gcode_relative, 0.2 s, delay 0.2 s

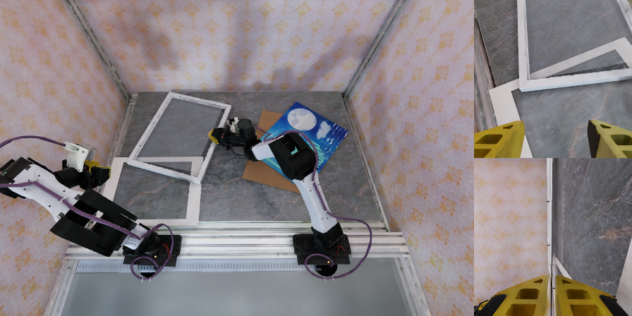R 447 115 67, 32 93 -17, -6 -16 -98, 2. L 214 444 218, 68 -30 -67, -40 -91 0, 46. Camera -112 3 852, 49 0 -87, 0 -100 0

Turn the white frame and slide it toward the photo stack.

T1 G91 G1 X-2.9 Y-2.5 Z-15.8 A-7.9 B4.1 C-0.5 S12.6
T2 G91 G1 X0.0 Y0.0 Z0.0 A0.0 B0.0 C0.0 S46.8
